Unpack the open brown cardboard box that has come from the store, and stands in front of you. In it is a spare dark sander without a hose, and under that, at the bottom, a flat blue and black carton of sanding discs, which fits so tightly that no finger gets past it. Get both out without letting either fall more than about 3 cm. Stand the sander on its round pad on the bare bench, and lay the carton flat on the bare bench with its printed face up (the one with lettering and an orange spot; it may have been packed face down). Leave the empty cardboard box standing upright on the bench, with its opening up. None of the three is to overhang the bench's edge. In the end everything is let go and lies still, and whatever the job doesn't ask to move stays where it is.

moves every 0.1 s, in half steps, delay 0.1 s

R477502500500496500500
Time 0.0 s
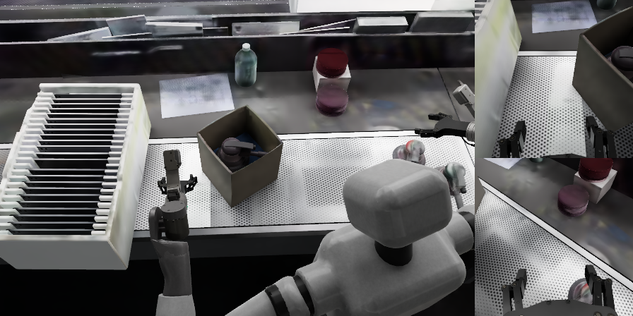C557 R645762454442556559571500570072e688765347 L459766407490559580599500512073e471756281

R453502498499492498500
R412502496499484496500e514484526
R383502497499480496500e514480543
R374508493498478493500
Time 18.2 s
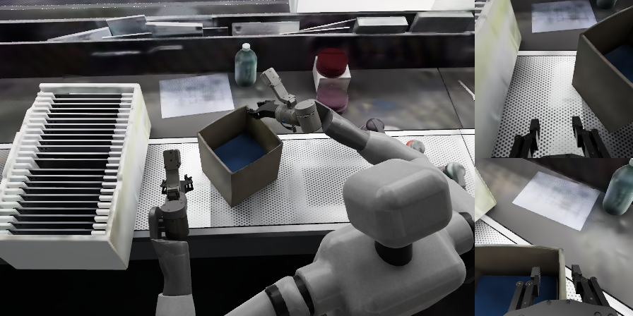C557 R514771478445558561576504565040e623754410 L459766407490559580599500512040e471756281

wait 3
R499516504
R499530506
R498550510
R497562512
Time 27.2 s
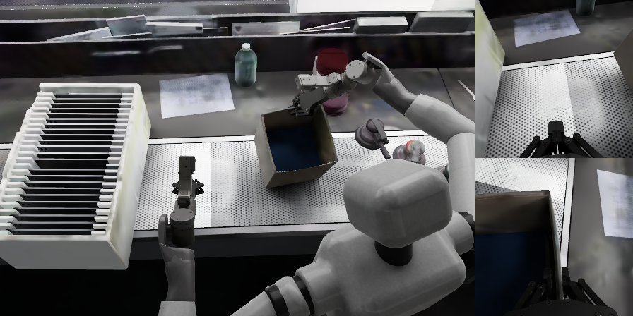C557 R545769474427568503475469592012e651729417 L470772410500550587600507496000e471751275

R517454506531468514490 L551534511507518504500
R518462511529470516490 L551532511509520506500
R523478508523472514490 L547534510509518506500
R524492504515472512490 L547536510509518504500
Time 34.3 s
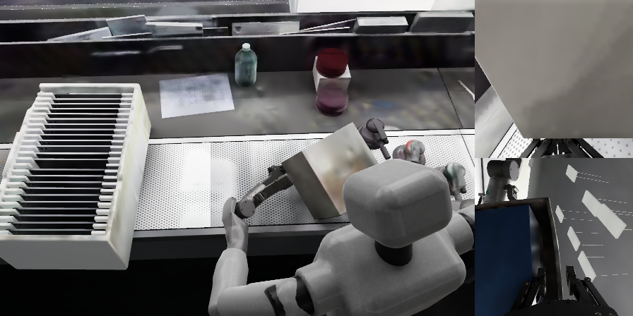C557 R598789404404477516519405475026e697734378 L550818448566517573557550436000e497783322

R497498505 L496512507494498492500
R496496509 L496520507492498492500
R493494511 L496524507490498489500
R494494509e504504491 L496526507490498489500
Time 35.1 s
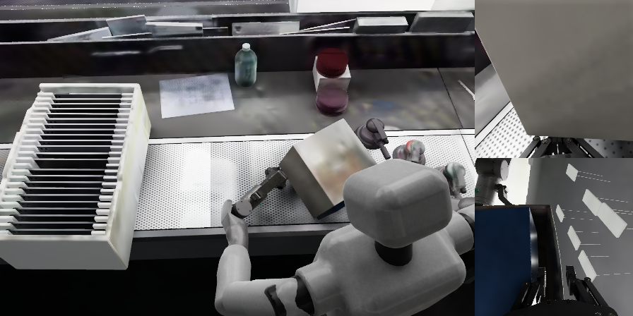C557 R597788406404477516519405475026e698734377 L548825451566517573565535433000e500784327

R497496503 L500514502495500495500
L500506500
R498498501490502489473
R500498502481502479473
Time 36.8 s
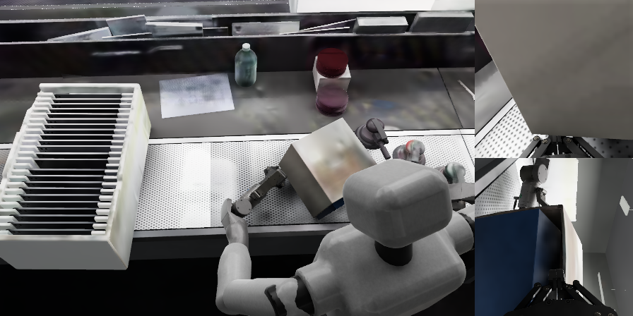C557 R596789408404519521482402504000e700710374 L547824453564519574564540435000e501783329

R481496528498500485500 L479476536509492513500
R471486542500500492500 L480500538497490497500
R465484549501498494500 L478518538494490492500
R465482549501498496500 L476518539494488492500
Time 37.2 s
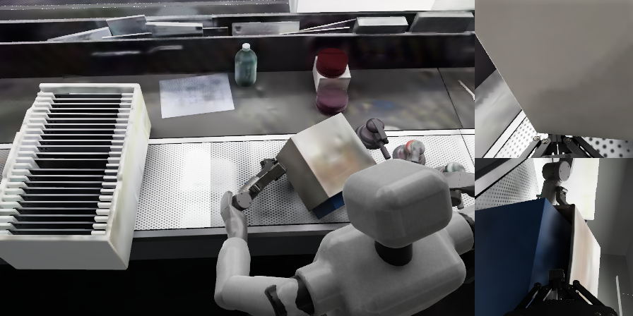C557 R593790414406529520472404507000e700710374 L543823460559520578566544439000e501782331

R468484552501500496500 L476518537493488494500
R466484551501500494500 L476516539493488494500
R466484553 L475514541495488495500
R466484553 L475510543499488496500
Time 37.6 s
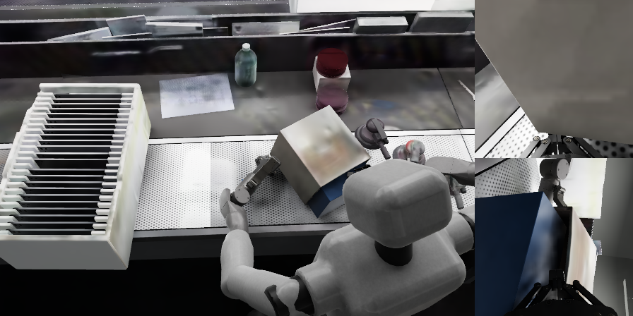C557 R586788423408534519467406508000e700716376 L538828467553522582573538442000e504780339

R468488552 L473510543499488498500
R468490552502502500500 L473510543497488497500
R472492546 L474506537497488497500
R476492539500500500500 L478504531499490498500
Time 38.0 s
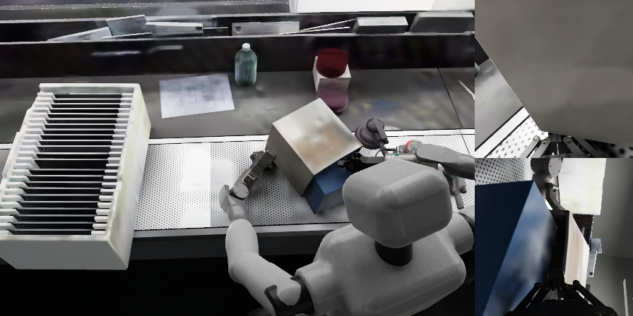C557 R579787434408534520467406507000e698725379 L532831476546523586578534448000e508777347

R486494523 L475502508498490501500
R495494511 L469504486494486507500
R492496515 L454502472498486510500
R485498525 L446502468499486512500
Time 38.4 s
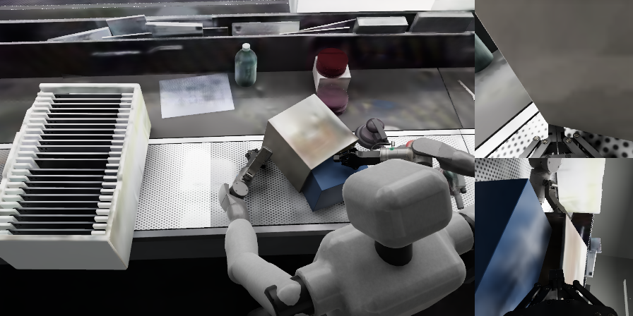C557 R577786437408535520466406508000e696730381 L526831475538526589582536455000e506778343

R476494537 L454486455498490508500
R472494545 L472468441e444514420
R471492548 L478460439e445506422
R472494546e473550518 L482464442
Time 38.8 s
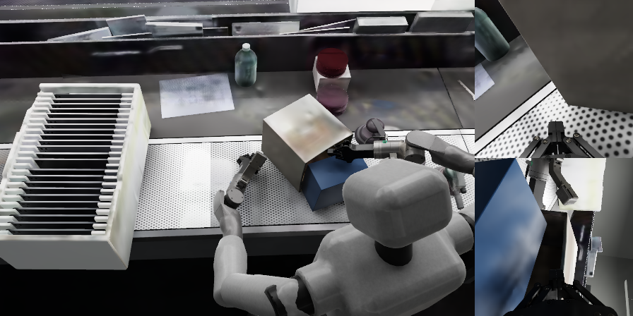C557 R572786445408535519466406508000e693736385 L518825465533528590582538458000e497781329

R478494540e476542514 L487470453
R482496531 L487474464
R489500518 L493488480
R496500507 L496498493
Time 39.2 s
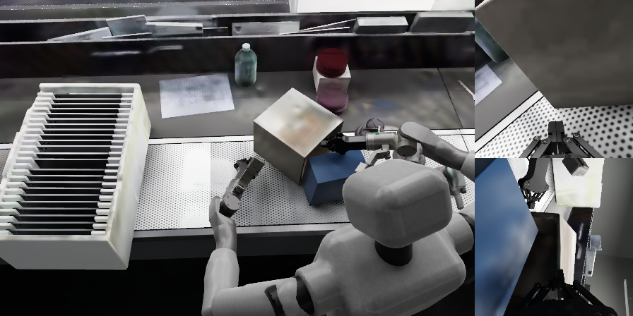C557 R568785451408534520467406508000e689742387 L516819458533527590582538458000e492781320

L499504498
L496504499
L496504499
L496504499
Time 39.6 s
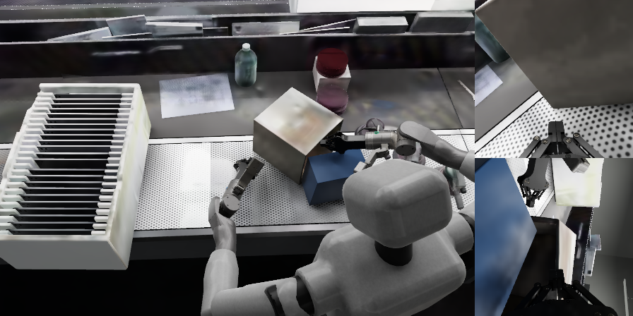C557 R568785451408534520467406508000e689743388 L516819458533527590582538458000e492781320

L496504499
L498502500
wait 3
R494500484500498494500
R487500468499496487500
R467496461497494487500
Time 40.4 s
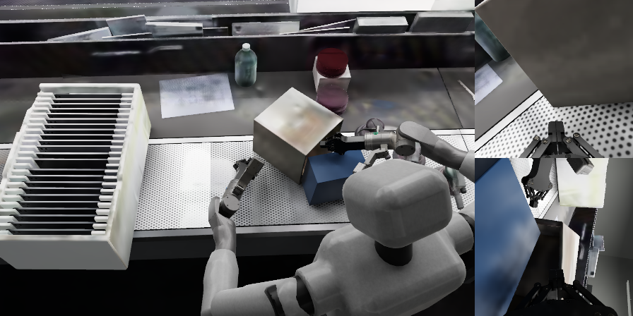C557 R568786449409537519463407508000e688743388 L516820458533528590582538458000e492781320

R450500463497494487500
R452494486499496496500
R467494508
R478498523
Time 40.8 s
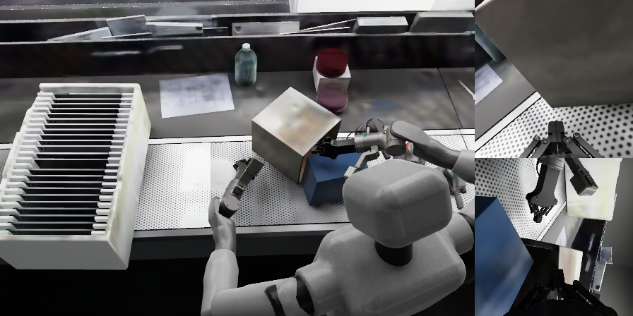C557 R560785445411544516457410508000e685745391 L516820458533528590582538458000e492781320

R476500521
R476500523
R478502523
R481502520
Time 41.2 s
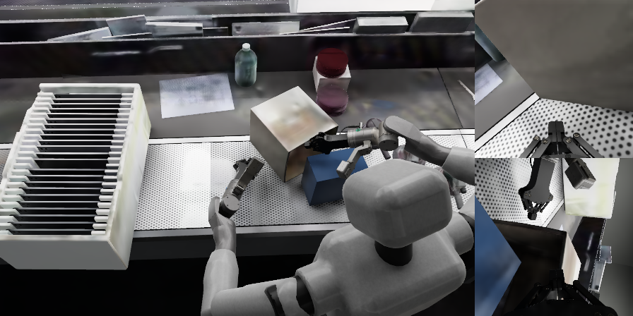C557 R554785450411543516457410508000e680749394 L516820458533528590582538458000e492781320

R484500515
R492502508
R499502504
hold
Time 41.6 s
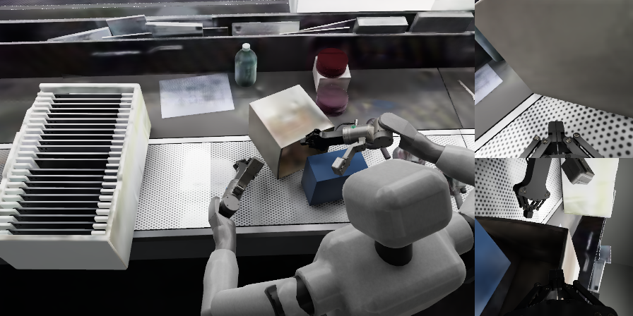C557 R552785452411543516458410508000e678749395 L516820458533528590582538458000e492781319

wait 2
R530498503500500500533 L512496478
R558496508500500500533 L525490457
R581494523501502504524 L544484431
R590494529501504513506 L557478413
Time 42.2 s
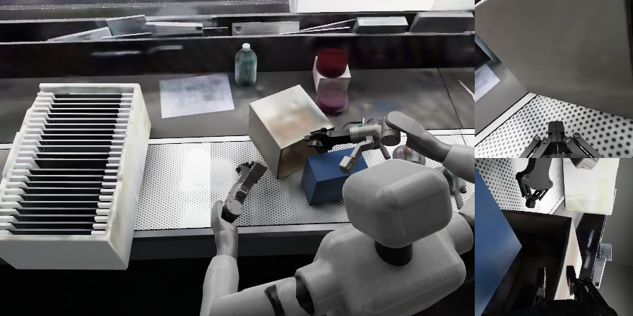C557 R561784453410541516459409507032e682747393 L520818450532528590582538459000e491781311

R582506541501510519500 L564476403
R565512543502512523500 L564476401
R522514534502514532500 L539486442
R488512532505518538500 L515496481
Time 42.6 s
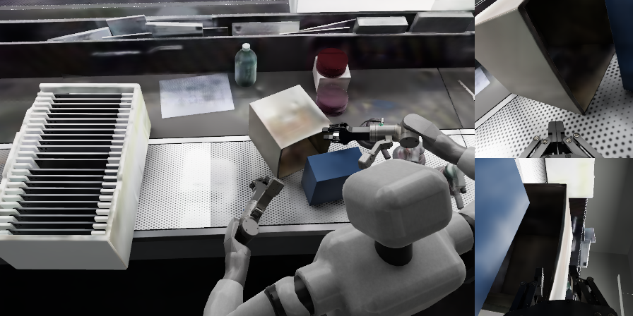C557 R574784462406523524478403507032e686747389 L531814433533528590582538458000e489781298

R475510518502514533500e470562488
R483510512500510525500e474552489
R494502509500506515468
R499504504500502502468
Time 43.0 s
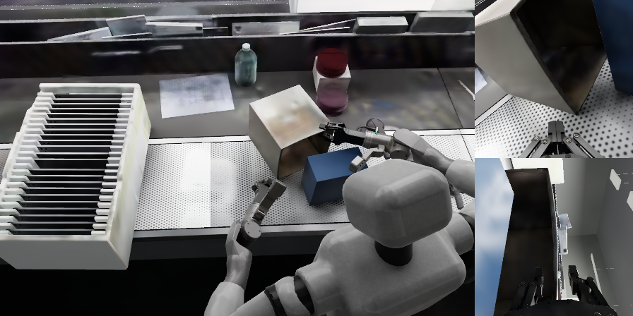C557 R570785465405505531496400506025e682755387 L531814433533528590582538458000e489780296

R501498502500500500481
R501498502500500500490
R501498502500500500490
R500498500500500500490
R492488506497500497490 L500500498498504501500
R483480510491502496490 L503500497495510503500
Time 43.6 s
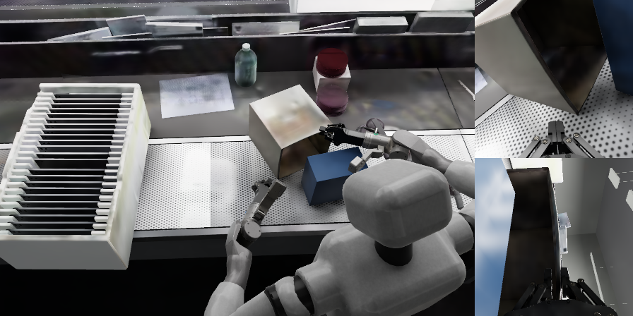C557 R569785466405506532496400508011e681755388 L531814433534529590582538457000e489780296

R467462514484504492490 L502496499495512503500
R456450518478504490490 L503498497495510503500
R449440522478506490490 L505500495491516504500
R443438523476510490490 L508500492486522505500
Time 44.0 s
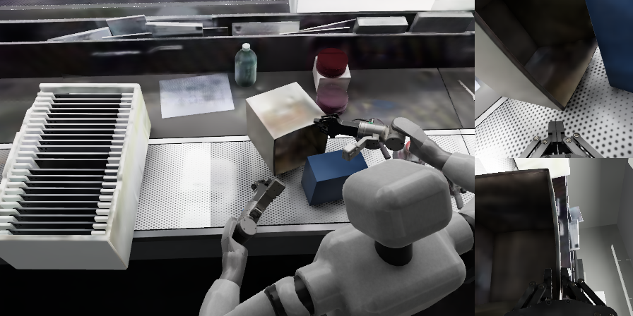C557 R562778471408519534489404525011e678753392 L533814432542534584576537447000e485778298

R436436523472514489490 L502496492488522507500
R434436525468518490490 L504500491488522507500
R436442525467520492490 L504500493486522507500
R438448524468522494490e425506545 L504500493486522507500
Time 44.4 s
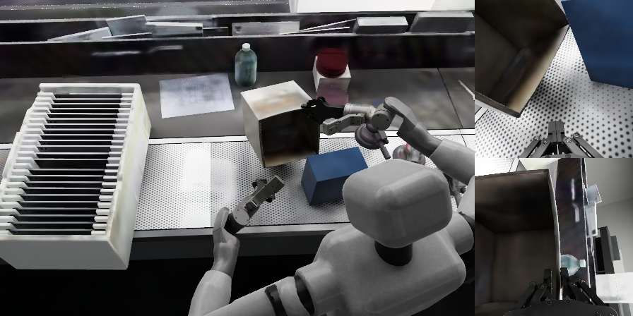C557 R551768477416537541486414550011e668753400 L534813430553544573565535432000e481774303

R444458525466526496490e419504542 L501498494488522507500
R449464528466530497490 L502500492488522507500
R459474531463534499490 L502500492486522507500
R463480532460536502490 L502500492486522507500
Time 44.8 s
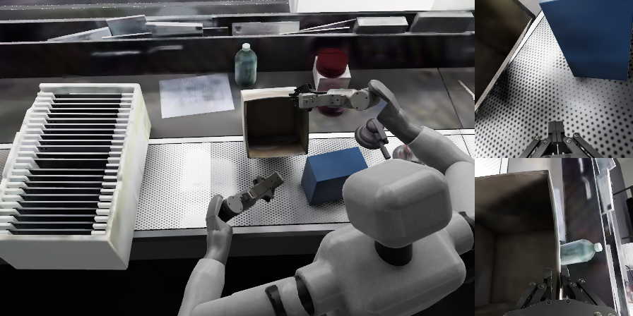C557 R543763483427550546496429570011e654753407 L535813428560551561553532421000e478772309

R472494530457536506490 L503498495488520505500
R481504528457536508490 L504498493488520505500
R495518528456538510490 L504498493488520505500
R502530523455538513490 L503498495488518505500
